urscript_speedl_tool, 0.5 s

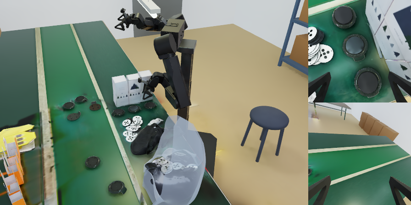R -281 675 2071, -93 29 23, 14 -30 94, 99. L -72 1075 1674, -53 85 -2, -2 1 100, 99. Base. Camera 1205, 0 56 83, 100 0 0

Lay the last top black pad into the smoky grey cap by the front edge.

halt
